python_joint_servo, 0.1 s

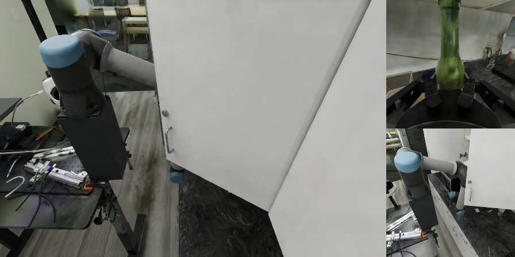R joints -182 24 76 -265 -110 5, 569 28 276, 89 -38 -25, -39 -92 0, 56. Camera 356 -639 1037, 5 77 -64, 100 -7 0
arm.servo_j([-3.182, 0.417, 1.334, -4.632, -1.920, 0.092])
arm.gripper.move(0.056)

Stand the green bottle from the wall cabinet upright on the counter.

arm.servo_j([-3.225, 0.632, 1.091, -4.607, -1.889, 0.083])
arm.gripper.move(0.016)
